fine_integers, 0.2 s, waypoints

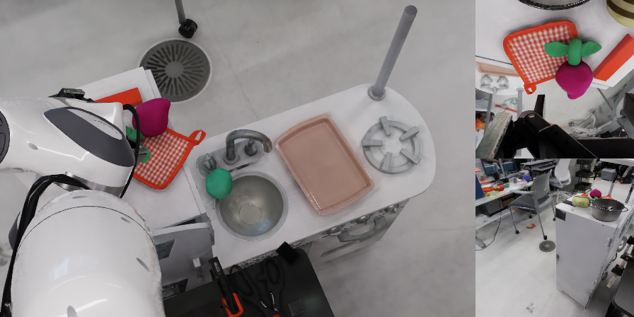R 566 -40 114, 32 -37 -87, 88 46 12, 80. Camera 96 -65 1054, 35 -13 -93, -34 -94 0
56589,-4002,11360,14005,22438,-2078,7965

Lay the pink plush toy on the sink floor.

57121,-4472,11793,13943,22232,-2376,7967
